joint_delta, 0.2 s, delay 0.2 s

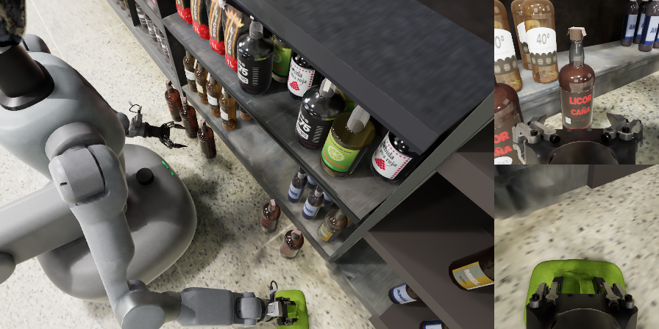R joints -77 53 38 54 51 -12 -2, 292 -687 22, 54 -36 -76, -55 -83 0, 44. L joints 70 -38 25 -90 -34 -23 -12, 347 161 147, 77 -48 -43, -53 -85 0, 96. Camera 86 -652 1302, 30 40 -87, 80 -60 0

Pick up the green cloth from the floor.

R499501500503500498503459 L500500500500500500500501
